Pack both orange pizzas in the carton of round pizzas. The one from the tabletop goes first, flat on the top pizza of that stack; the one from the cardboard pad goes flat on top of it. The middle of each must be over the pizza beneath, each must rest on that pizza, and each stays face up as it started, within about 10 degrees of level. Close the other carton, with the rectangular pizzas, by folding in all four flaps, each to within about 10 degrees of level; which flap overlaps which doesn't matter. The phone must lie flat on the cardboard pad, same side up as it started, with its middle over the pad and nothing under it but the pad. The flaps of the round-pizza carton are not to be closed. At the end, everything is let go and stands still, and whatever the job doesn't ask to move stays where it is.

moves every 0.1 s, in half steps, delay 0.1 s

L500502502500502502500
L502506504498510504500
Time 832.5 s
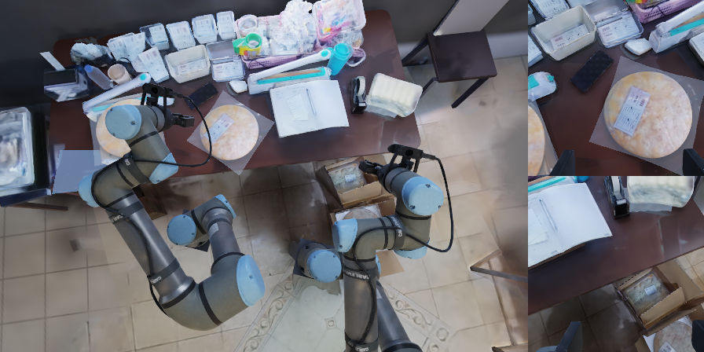C579 R597716297511588545597500477087 L431714339510588546597501477087

L505514510497522510500
L507520516495534516500
L509526521493544520500
L512532523491554523500
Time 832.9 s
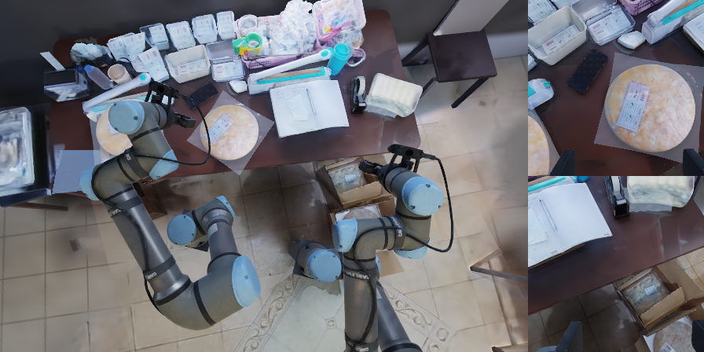C579 R597716297511588545597500477087 L432717342511590541591508459087

L516538527492562525500
L520542529492568529500
L524544531492572529500
L526548532490576529500
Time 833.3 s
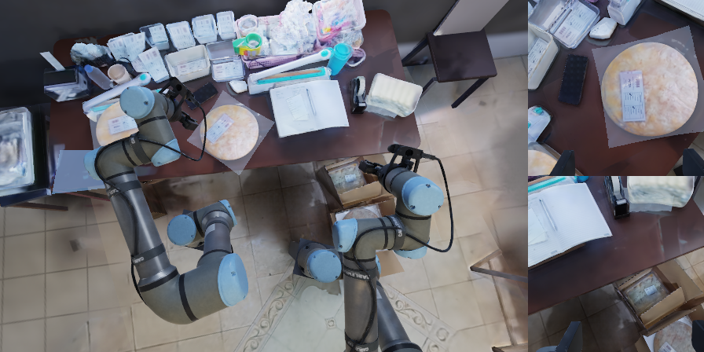C579 R597716297511588545597500477087 L435725347510594531563518425087

L528550532490576527500
L532550530490576527500
L534548528490574525500
L534546526491570523500
